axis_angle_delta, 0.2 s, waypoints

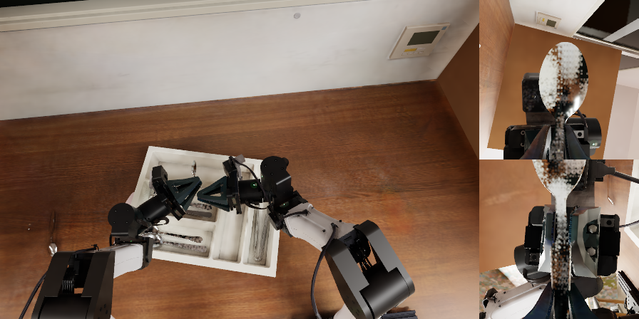R 327 57 208, 3 100 -6, -19 -6 -98, 9. L 368 72 199, 47 -88 8, 20 20 96, 10. Camera 59 -16 917, 45 -3 -89, -10 -99 -2

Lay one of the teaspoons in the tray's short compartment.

right position: 0.0 0.0 0.1; rotation: 0.24 -0.97 -0.09 0.4; gripper: 0.0
left position: 0.0 0.0 0.0; rotation: 0.33 -0.72 0.61 0.1; gripper: 3.0
